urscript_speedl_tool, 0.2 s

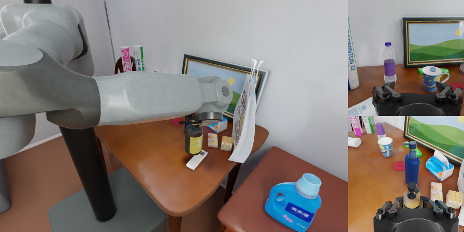R 82 373 593, -1 67 74, 100 -1 1, 35. L -341 403 1014, 81 28 51, 53 -1 -85, 89. Camera 614, 0 51 86, 100 0 0

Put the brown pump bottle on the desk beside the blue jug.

speedl(in_tool([-0.171, 0.160, -0.136, -0.53, 0.00, 0.47]), a=5) # right
rq_move(255) # right
speedl(in_tool([0.000, 0.000, 0.000, 0.00, 0.00, 0.00]), a=5) # left
rq_move(0) # left
